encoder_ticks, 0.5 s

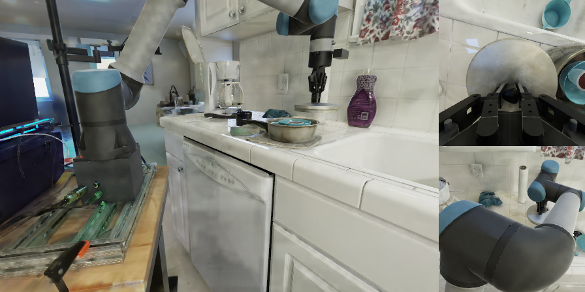R joints -183 -57 78 -111 -90 47, 704 99 128, 0 0 -100, -77 -64 0, 18. Camera 232 -642 184, 14 95 -28, 99 -15 -2
-32,1405,2937,780,1023,2588,18

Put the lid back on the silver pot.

-149,1206,3234,680,1025,2559,0
